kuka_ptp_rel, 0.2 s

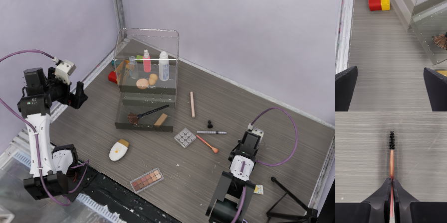R joints 4 95 52 -11 2 2, 380 -274 36, 59 2 -81, 4 -100 1, 4. L joints 42 41 63 -59 36 25, 194 365 275, 87 1 -50, 0 -100 -1, 89. Camera -231 -288 1215, 47 28 -84, 51 -86 0

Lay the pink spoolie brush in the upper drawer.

R: PTP_REL {A1 0.07, A2 0.12, A3 -0.23, A4 0.44, A5 0.01, A6 0.07}
R: GRIP(0.0)
L: GRIP(88.5)
